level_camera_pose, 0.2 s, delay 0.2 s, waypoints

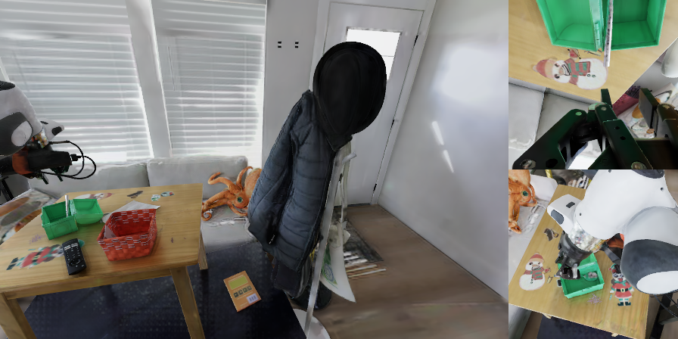R -692 318 639, -27 89 38, -80 1 -59, 33. Camera 478, 1 39 92, 100 -1 0
R327579410473589538420501441033

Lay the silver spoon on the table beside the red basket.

R327578412474589537419500442032
